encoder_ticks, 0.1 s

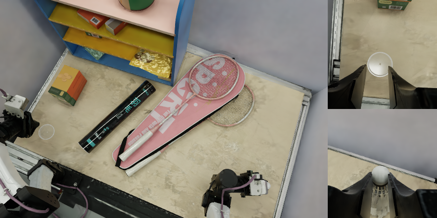R joints 6 81 18 54 75 7, 273 -441 134, 35 -93 -6, -93 -35 4, 20. L joints 65 54 43 -53 38 50, 157 448 135, 70 6 -71, 10 -99 1, 32. Camera 135 -106 1047, 27 11 -95, 39 -92 0
2117,2970,2250,2660,2900,2129,20,2784,2657,2534,1446,2475,2621,32

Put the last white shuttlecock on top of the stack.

2117,2996,2240,2692,2898,2148,0,2784,2657,2534,1446,2475,2621,32
